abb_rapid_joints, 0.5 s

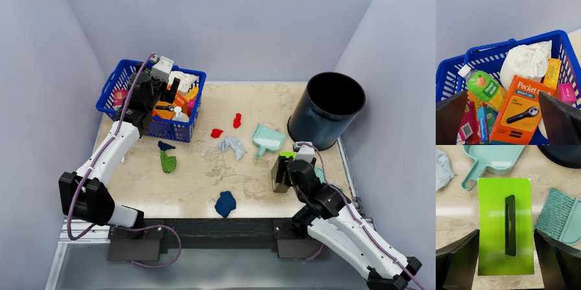R joints 39 28 32 -45 32 25, 185 -255 162, 82 -2 -57, -2 -100 0, 69. L joints -16 82 72 -2 -7 18, 457 210 326, 96 -14 -22, -21 -92 -33, 89. Camera -163 9 978, 48 -1 -88, 0 -100 1
T_ROB_R: MoveAbsJ [38.5,27.7,31.8,-45.4,32.1,25.1], vmax, fine, tool0;
T_ROB_R: g_MoveTo 68.6;
T_ROB_L: MoveAbsJ [-15.8,82.3,71.8,-2.1,-7.4,18.1], vmax, fine, tool0;
T_ROB_L: g_MoveTo 88.6;

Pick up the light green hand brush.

T_ROB_R: MoveAbsJ [62.8,34.4,52.6,-78.9,47.0,49.7], vmax, fine, tool0;
T_ROB_R: g_MoveTo 69.4;
